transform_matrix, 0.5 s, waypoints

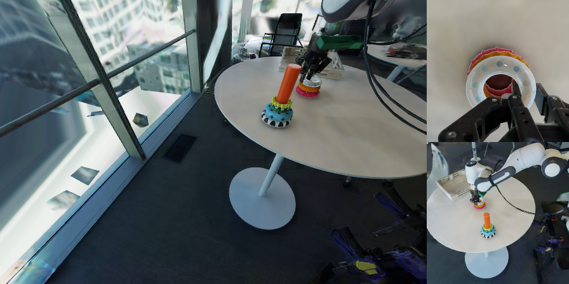R 723 -230 67, 0 -1 -100, 49 87 -1, 23. Camera 356 454 378, 59 -37 -72, -52 -85 1
matrix: -0.874 0.485 -0.004 0.723 0.485 0.874 -0.006 -0.230 0.000 -0.007 -1.000 0.067; gripper: 0.023

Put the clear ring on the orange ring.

matrix: -0.870 0.493 0.000 0.721 0.493 0.870 -0.002 -0.229 -0.001 -0.002 -1.000 0.067; gripper: 0.054
